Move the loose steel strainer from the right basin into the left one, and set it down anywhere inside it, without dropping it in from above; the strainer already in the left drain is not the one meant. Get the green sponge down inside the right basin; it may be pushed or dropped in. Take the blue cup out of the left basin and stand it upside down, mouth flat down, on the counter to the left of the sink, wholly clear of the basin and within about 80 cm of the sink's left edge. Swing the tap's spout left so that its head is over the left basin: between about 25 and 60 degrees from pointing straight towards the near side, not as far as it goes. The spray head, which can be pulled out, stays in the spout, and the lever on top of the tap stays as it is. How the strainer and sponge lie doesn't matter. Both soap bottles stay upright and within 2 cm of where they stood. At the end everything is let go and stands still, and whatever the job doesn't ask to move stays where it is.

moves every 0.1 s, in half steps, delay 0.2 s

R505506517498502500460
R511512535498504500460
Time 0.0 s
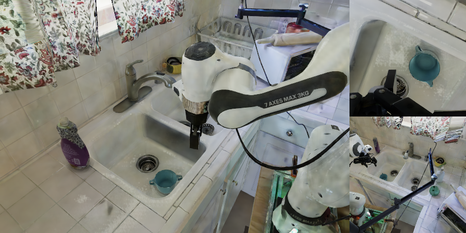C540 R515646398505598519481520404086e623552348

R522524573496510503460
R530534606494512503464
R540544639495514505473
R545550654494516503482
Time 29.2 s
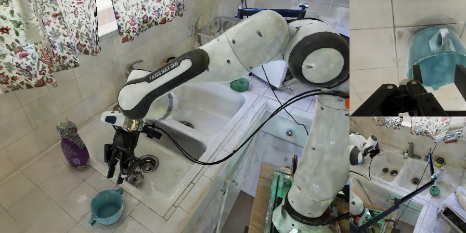C540 R450665371468578446581492441039e570557377

R518520509446500551500
R505520507446498549500
R498520509446498549500
R490518512451500544500
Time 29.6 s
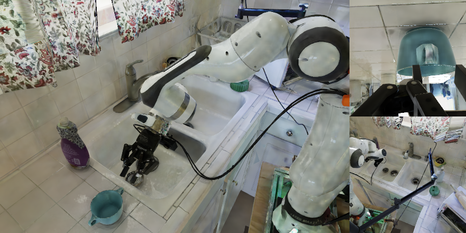C540 R458668373451553431580497441039e574557383

R486516513456500539500
R480510514467500531500
R474504513476500525500
R470496514485502519500
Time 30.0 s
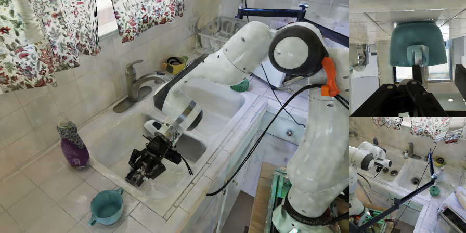C540 R462672373444526421581497442039e571564396

R470492512492502514500
R472490511496500511500
R474490511498500509500
R476490513498500509500
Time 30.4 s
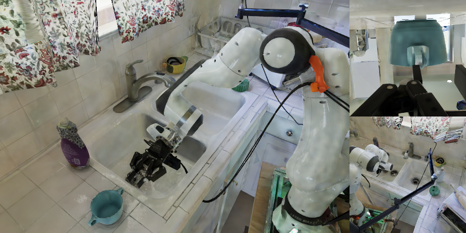C540 R462673373443517420581497442039e570568403

R476494511500500508500
R479496510499500506500
R485500505
R492502501
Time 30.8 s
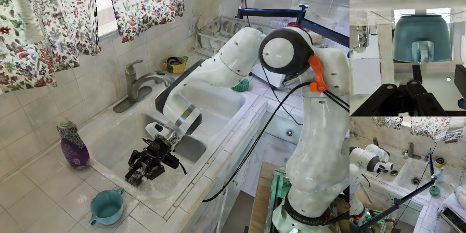C540 R460672374442515420581499442039e570569403

R498504498
hold
hold
hold
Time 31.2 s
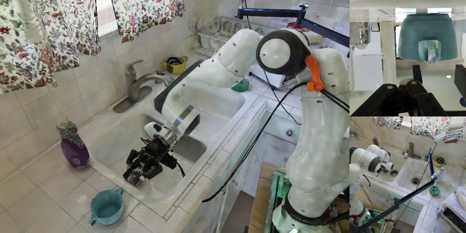C540 R458672375442513420581500441039e569570405

hold
hold
hold
hold
